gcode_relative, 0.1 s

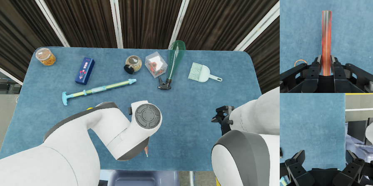R 325 -238 303, -2 -1 -100, -100 -1 2, 85. L 348 -1 94, 3 2 -100, 31 -95 -1, 18. Camera 240 13 813, 38 2 -93, 9 -100 2

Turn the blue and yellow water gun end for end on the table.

T2 G91 G1 X-0.4 Y-0.4 Z-0.1 A0.1 B-0.1 C-0.1 S0.0
